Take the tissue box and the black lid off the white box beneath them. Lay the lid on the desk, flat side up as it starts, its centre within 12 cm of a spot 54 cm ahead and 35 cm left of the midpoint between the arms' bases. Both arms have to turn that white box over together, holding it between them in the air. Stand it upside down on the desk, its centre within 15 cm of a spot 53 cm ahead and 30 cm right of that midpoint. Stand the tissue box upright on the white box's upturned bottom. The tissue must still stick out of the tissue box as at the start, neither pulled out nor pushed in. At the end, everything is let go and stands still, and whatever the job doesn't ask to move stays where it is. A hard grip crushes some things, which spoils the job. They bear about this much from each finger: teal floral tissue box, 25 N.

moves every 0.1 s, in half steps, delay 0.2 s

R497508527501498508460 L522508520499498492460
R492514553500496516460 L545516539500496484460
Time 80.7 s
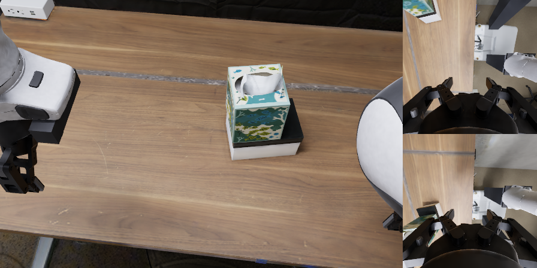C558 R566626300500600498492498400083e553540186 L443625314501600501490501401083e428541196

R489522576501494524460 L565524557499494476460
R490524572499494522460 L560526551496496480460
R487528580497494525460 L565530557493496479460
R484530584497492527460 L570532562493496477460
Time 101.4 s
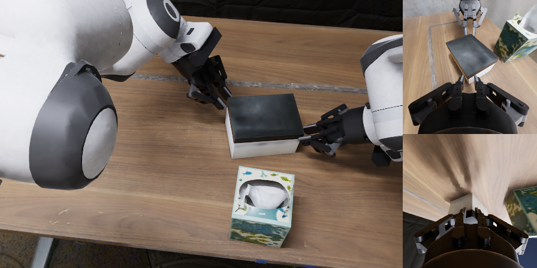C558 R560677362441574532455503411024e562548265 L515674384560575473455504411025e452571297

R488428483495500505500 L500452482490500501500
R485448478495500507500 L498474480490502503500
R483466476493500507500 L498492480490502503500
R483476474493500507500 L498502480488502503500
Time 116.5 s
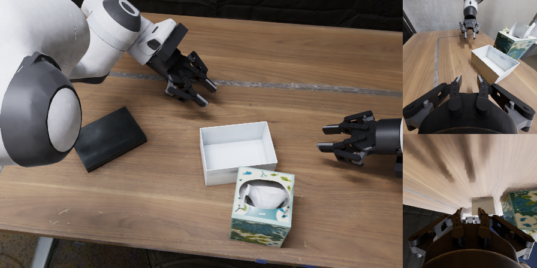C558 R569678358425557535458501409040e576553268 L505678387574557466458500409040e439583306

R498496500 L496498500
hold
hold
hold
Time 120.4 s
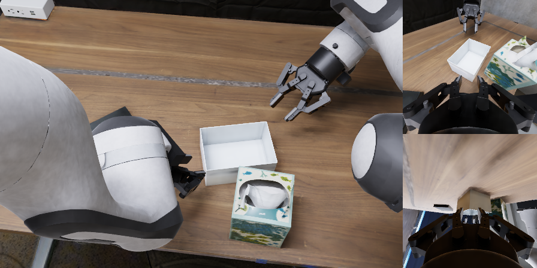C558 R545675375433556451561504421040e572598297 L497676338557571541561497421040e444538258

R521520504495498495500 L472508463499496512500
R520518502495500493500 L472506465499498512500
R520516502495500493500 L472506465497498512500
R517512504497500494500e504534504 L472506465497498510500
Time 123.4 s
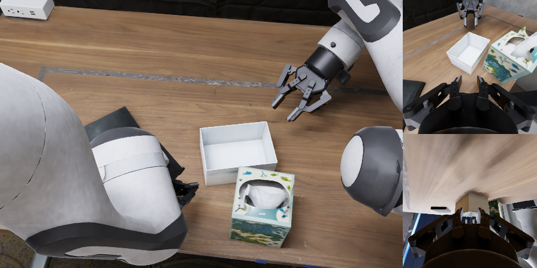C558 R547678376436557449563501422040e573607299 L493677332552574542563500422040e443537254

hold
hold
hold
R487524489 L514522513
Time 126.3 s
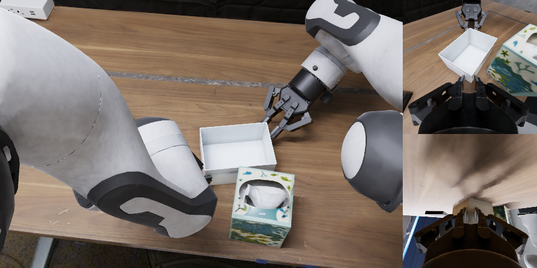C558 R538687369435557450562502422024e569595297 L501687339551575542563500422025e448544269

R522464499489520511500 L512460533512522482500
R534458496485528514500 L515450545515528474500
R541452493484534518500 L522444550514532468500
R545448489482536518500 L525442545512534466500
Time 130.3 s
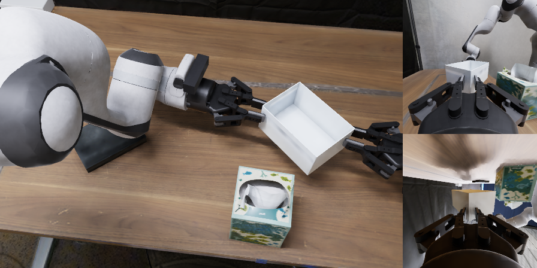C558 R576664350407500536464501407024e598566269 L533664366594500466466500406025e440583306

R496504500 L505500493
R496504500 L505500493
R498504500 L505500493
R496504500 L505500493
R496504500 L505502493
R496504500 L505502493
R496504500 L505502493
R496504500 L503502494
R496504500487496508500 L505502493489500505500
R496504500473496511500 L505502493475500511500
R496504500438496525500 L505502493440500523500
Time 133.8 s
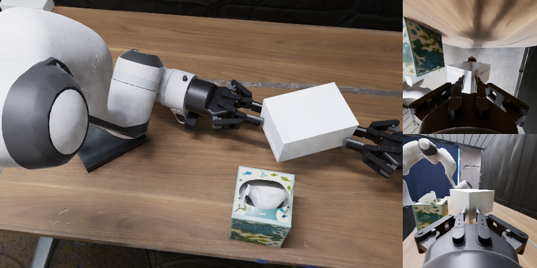C558 R576663351406501534534497594024e594566273 L533665364593499464536500593025e442583306

R492504501 L507496509500494502500
R492504499 L507496509
R492504499 L505496509500494500500
R492504499 L505496507500494500500
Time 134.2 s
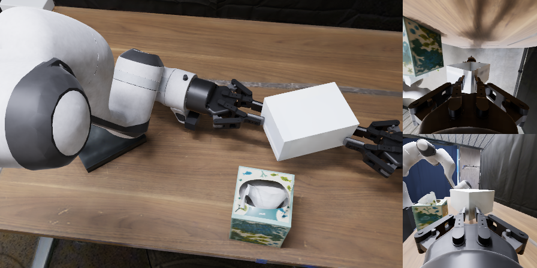C558 R576663351406502534534498594024e593566273 L533665365593500464536500593025e443583306

R494504499 L507496507
R494504499 L507496507
R494504499 L507496507
R492504499 L507496507
R492504499 L505496507500494500500
R492516497493500495500 L507508511505498507500
R491528493490504487500 L508518513508502517500
R491552489485512474500 L508542519513508529500
R490572483481518462500 L509564525519514540500
R487578477479522454500 L509578529524518548500
R485576474478522450500 L512586533526520549500
R484570470478522450500 L512592533528520547500
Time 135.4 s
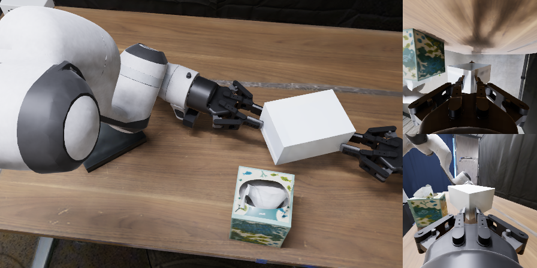C558 R577675350410520540541501591024e589564273 L533672365589519458543501590025e447583305

R484566470476522452500 L514598535527520545500
R482554470481520458500 L514590533525518539500
R483542472484516466500 L514582531520514534500
R483526476489512475500 L513564529517510524500
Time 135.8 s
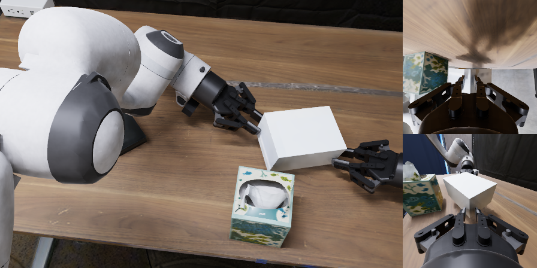C558 R576686348421542544549502587024e583559272 L534682367578540453551500586025e453585304

R486514480492508481500 L515550526512506517500
R486506485497504488500 L513540525509502509500
R486504487499502492500 L512534521507500505500
R488508487 L512532519
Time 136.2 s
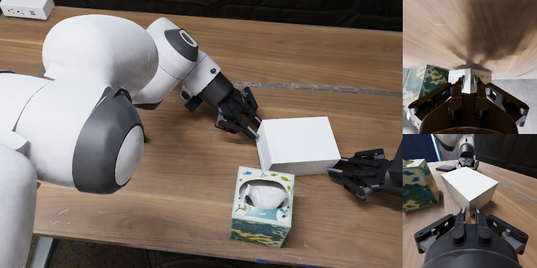C558 R576690347428552546554501584024e579557272 L534688369571551452556501583025e457589305

R488512487 L512532517
R492512485500498496516 L510526517504498502515
R496512482500498496516 L506522519504498502515
R506512479499498494513e488498503 L497518527504498502512
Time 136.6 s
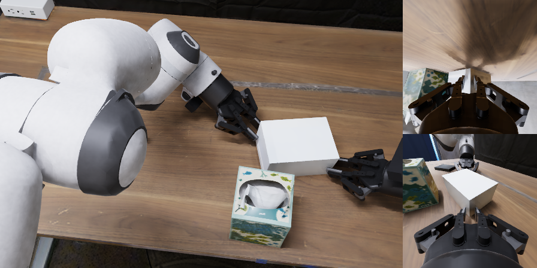C558 R575690347428552547555501584027e578556271 L534690369571551452556501583028e457590305

R521510475e494498501 L484516536
R540506467 L463514549
R555502457 L444512557
R548492444509496493460 L427502533502492502460
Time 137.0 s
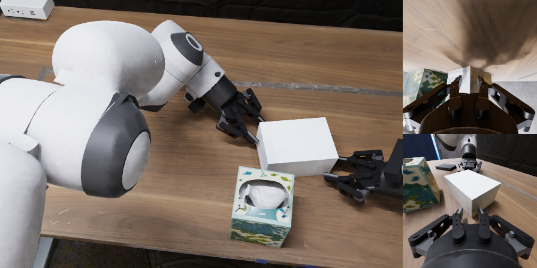C558 R575691345428553545554501584040e577556272 L535691369570552452556500583040e457591305

R534482432519490490460 L414492502502488502460
R518474427525486487463 L413484476502484502463
R503464425529484487472 L414472450502482502473
R495458426532484484481 L418462437506478499482
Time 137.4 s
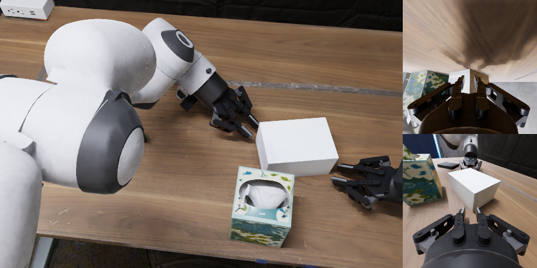C558 R577690339428552546550493586014e578554270 L528691370572552453553502585013e455587304

R494456428530484484490 L422460433508478499492
R490454431532486484500 L423460424508476499500
R486454431532484484500 L422462420508476501500
R484456435533486486500 L425464422508476501500
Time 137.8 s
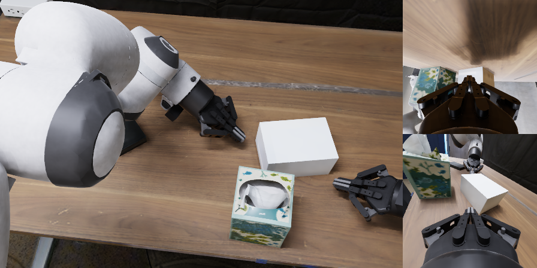C558 R574687333427549547543479588001e577551265 L522687361575551458548503588001e452575300

R478456436533486486499 L428464418508476501499
R475458438533486486499 L432464417510474501499
R475460442532486484499 L434466421510474501499
R473460445532486484499 L436466417510474501499
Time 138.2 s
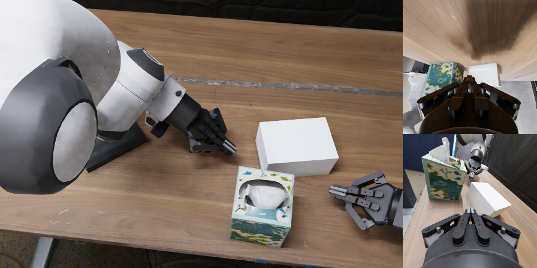C558 R569682327426546548534463587001e576547260 L516682349578551464540504592001e449562291

R472460449532486484499 L438468419508476501499
R472462451531488486499 L443470422508476501499
R481470460523492489499 L449476445510480501499
R484474466521492490499 L455478455510482501499
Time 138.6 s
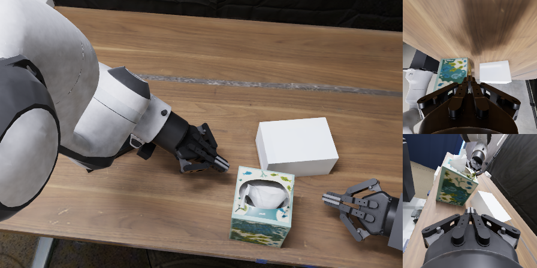C558 R563678321424543549524449582001e574543254 L511678337581551471532504595001e446552282

R486476469519494490499 L458482465510484501499
R487478473517494490499 L462486470510484501499
R489482475515496492499 L463488476510486501499
R493484477513496492499 L466490482510486501499
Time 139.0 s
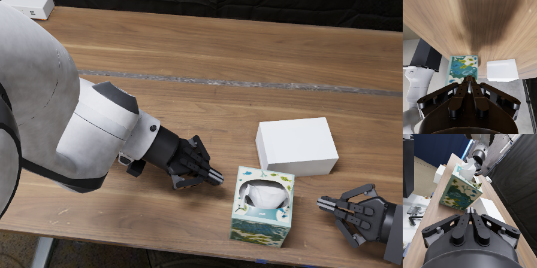C558 R559675318424542549518441578001e572541250 L508675329582551476526504596001e444546274

R495486478511498493499 L468492486510488503499
R498488480511498493499 L471492489510488503499
R498488480509498495499 L471494491508490501499
R498488482509498495499 L473494491508490501499
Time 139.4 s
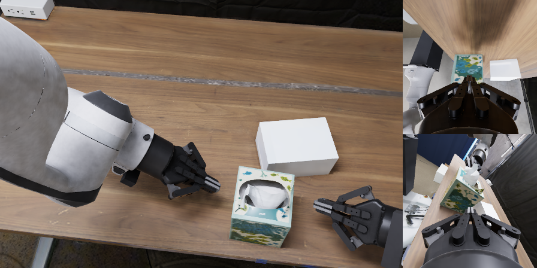C558 R557673317423541549515437576001e571540248 L506674325583552478524503597001e443544270

R498490482509498495499 L473496495508490501499
R500492484507500495499 L476498501510490501499
R502494486505500495499 L477500507510492501499
R505494489 L479502508510492501499
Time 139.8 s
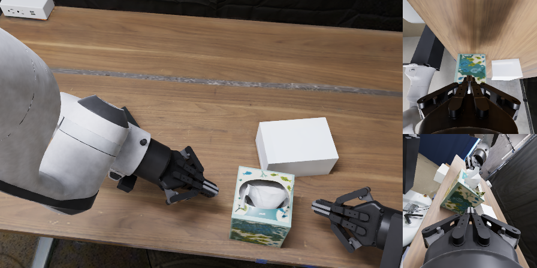C558 R556672315423540549513434574001e571540247 L506673323583551479522504597001e442542268

R507496489 L479502510508492503499
R507496491 L479504512508492503499
R507496489 L481502508508494501499
R509498491 L487498506506496499499
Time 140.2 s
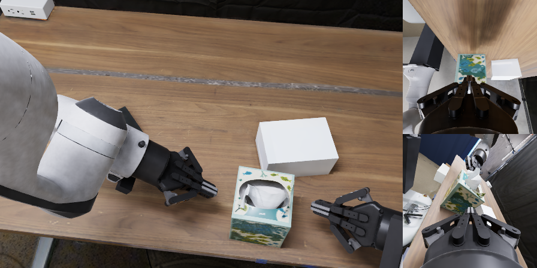C558 R556672315423540549513434574001e571539246 L504673323583553482520502598001e442542267

R509498491 L492498503
R509500495
R507502495
R506504497
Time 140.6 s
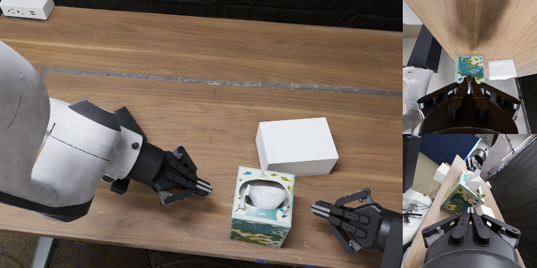C558 R556671314423540550513433573001e571539245 L502673324584553485519499598001e441541266

R504504500
R504504500
hold
hold
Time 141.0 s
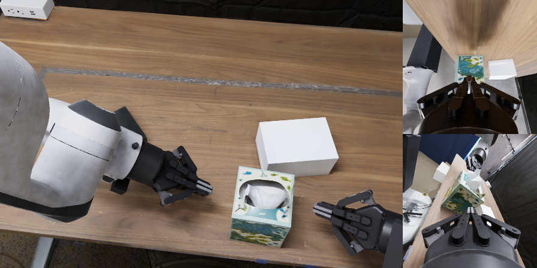C558 R557672314424540551513433573001e570539245 L503672324584553484519499598001e441541266

hold
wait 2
R480500504 L520502498
R461500511 L541502491
R451500512498498500499 L551502488498498500499
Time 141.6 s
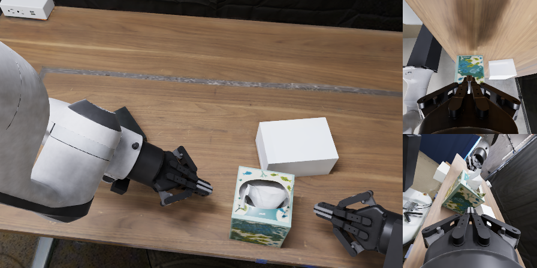C558 R557672314424541551513433573001e570539245 L503672324584553485519499598001e441541266

R445500514 L553504486
R445500514 L549504488
R447498512 L545504491
R459498511 L532504494
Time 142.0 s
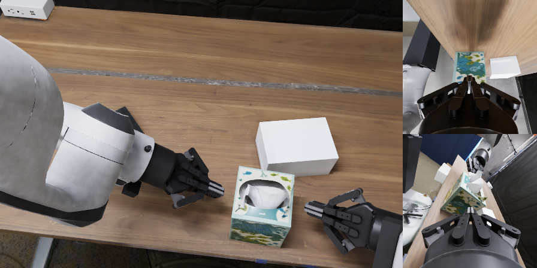C558 R551672315423541549511433574001e569539245 L510672322584552485518499598001e443541265

R469498508 L524504497
R481498506 L514504502
R487498506 L509504505
R487498506 L509504505
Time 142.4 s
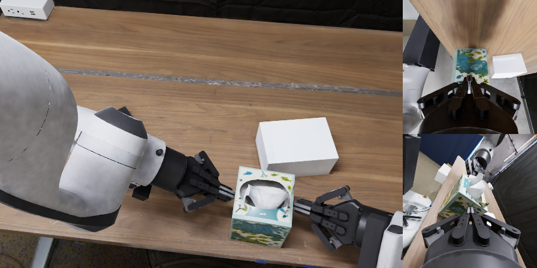C558 R547672316423541548511433574001e567538245 L514672321584552485518499598001e444541265

R487498506 L508504503
R486498504 L510504503
R488496503 L510504503
R492494501 L510502503
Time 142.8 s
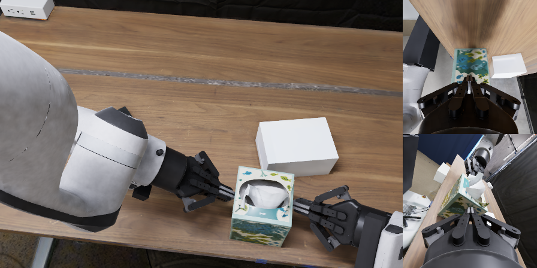C558 R546672316423541550512433574001e567538245 L514672321584553486518498598001e444541265

R494494501 L510498503
R494486499 L512492501
R494480499 L512484501
R498456500500494502499 L508460499498498500499
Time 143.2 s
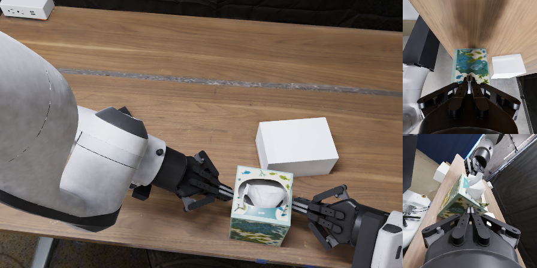C558 R546672317424542550512433573001e566537243 L514672321584553486517499598001e444541264

R498434502500492504499 L506436497498496500499
R501398506498488504499 L508396497498492500499
R503370510498484504499 L507364491498490500499
R508352521496482502499 L513346492500488500499
